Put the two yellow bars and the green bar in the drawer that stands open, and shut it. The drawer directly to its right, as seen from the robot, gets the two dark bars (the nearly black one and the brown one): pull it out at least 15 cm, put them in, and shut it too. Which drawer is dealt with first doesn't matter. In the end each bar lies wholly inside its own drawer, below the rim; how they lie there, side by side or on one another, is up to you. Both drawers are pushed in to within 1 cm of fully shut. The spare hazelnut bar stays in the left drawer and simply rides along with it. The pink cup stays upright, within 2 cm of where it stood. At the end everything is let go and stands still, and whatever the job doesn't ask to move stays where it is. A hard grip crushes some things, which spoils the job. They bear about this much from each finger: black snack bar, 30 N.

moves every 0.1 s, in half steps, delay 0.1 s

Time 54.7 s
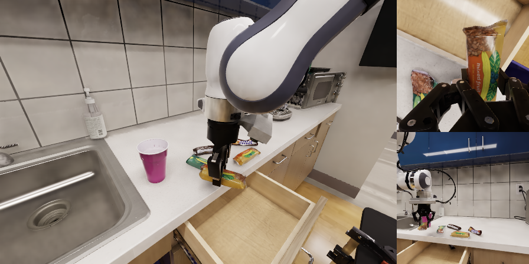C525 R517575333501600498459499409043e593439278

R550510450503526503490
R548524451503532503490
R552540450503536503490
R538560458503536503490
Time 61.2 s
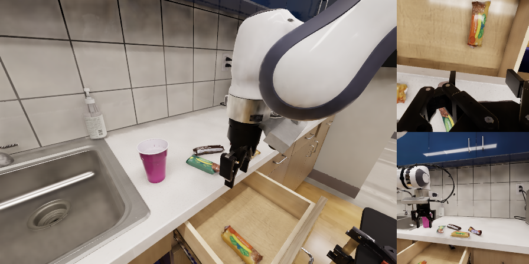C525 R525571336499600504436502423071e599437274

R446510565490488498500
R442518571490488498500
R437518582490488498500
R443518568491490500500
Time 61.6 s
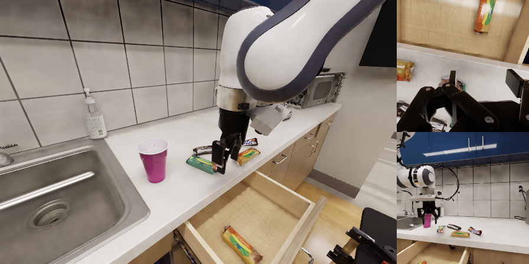C525 R520570345500600504439503421071e595439279

R442520569491490500500
R444518564491490500500
R445516563491490500500
R447516558491490500500
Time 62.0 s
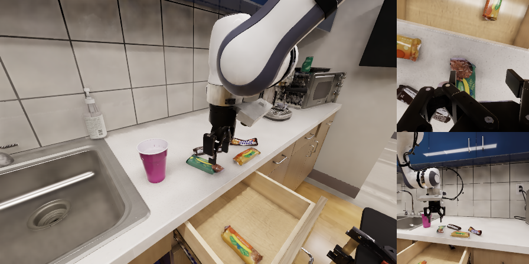C525 R515570355500600503442503419071e590443285

R452518549491490500500
R458518533491492500500
R462518527491494500500
R466516522493494499500
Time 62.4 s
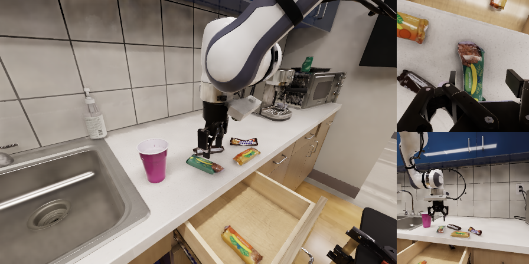C525 R512571361500600503444503417071e587445289

R468514521494494501500
R470514521494494501500
R472514520493494499500
R472516520491494500500
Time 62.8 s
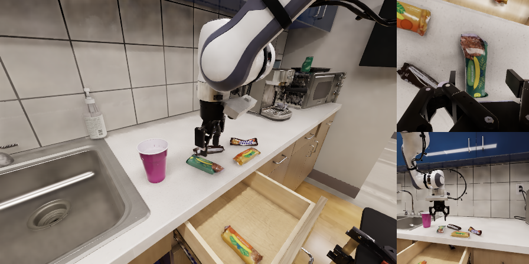C525 R510570364500600503444503417071e586447290

R471516518491494500500
R474516514492494502500
R477516506494494501500
R478516501494494501500
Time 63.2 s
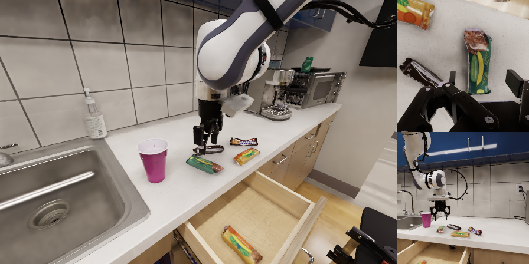C525 R509571366500600503445503417071e585448292

R478514499494494501500
R478514499494496501500
R479514499494496501500
R483510497494498501500
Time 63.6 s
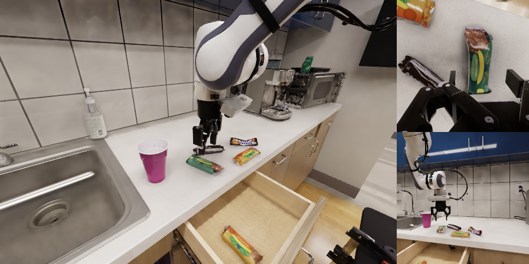C525 R508572366500600502446502416071e584449293

R488506497
R495500498
hold
R501496497
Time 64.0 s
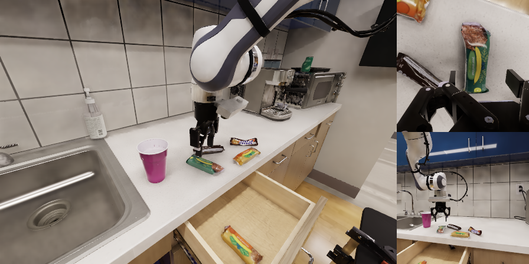C525 R506573366500600500447500415071e582451294

R503496497
R503498497
R504498498
R504498498
R504498498
R504498498
R504498498
R501522502
R496546506
R495570509
R492590510
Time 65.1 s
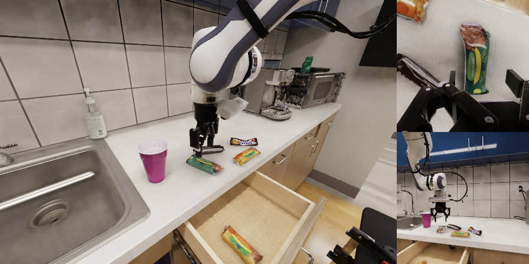C525 R506575366501600499447500415071e581452295

R491586513
R491572513
R490548516
R490528516
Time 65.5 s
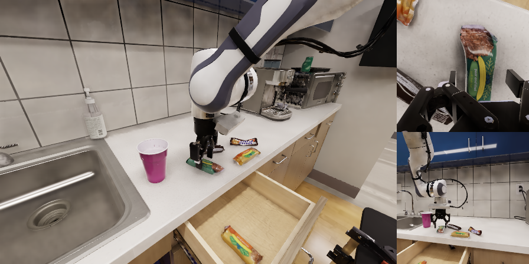C525 R506586365501600498447499415071e579456298

R490514516503500503460
R490508516503500503460
R490508516503500503460
R492508515503500503460
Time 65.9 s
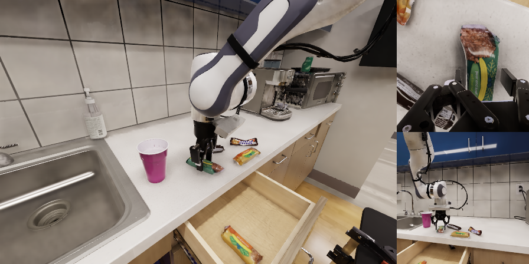C525 R506587366501600498447499415049e578456299

R492510515503500503460
R493510514503500503460
R494510511503500501460
R497510508503500501460
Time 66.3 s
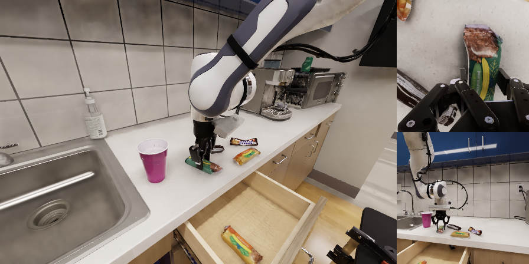C525 R505587367500600499447500415046e578457299

R500510504
R501510502
R503510501
R503510501
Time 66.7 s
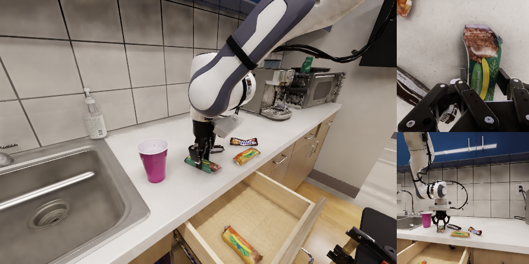C525 R505587367499600500447500415046e578457299

R503494501
R503478501
R503448501
R502418499
R505410496
R511408490
R515428484
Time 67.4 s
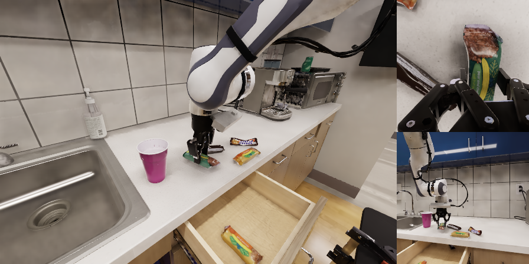C525 R503580370498600501447500415046e579455298

R517448483
R516464482
R516472482
R516472482
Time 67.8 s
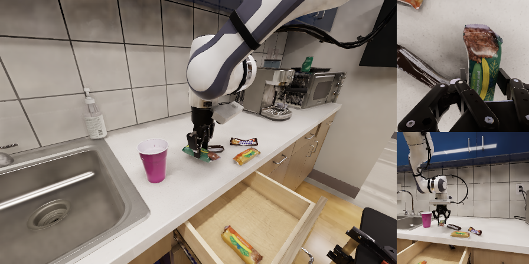C525 R503577370498600502447500415046e580454297

R516472482
R513474485
R511478486
R508488490
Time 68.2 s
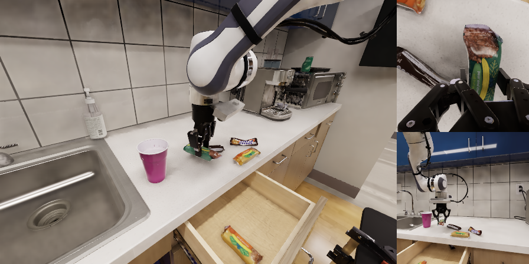C525 R504574369500600500447500415046e581453296

R507496490
R502504495
R499506498
R496504502
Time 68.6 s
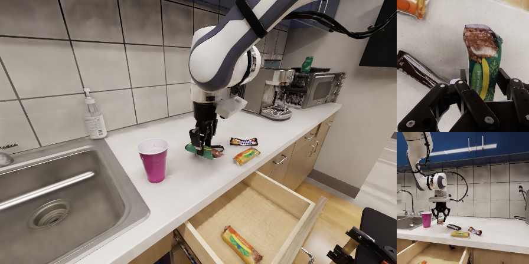C525 R506573367500600500447500415046e582451295

R495502504
R495502504
R496502506
R496502506
R496502506
R496502506
R496502506
R495502504
R497502503
